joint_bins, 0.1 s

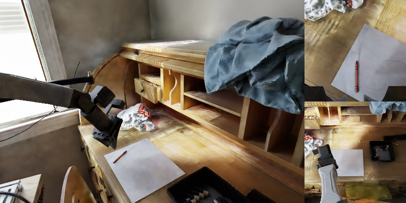R joints 16 119 89 -29 -5 -10, 457 136 84, 47 21 -86, 44 -90 2, 33. Camera 292 -462 512, 48 78 -39, 83 -55 -7

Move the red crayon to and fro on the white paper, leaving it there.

128 128 128 128 128 128 116
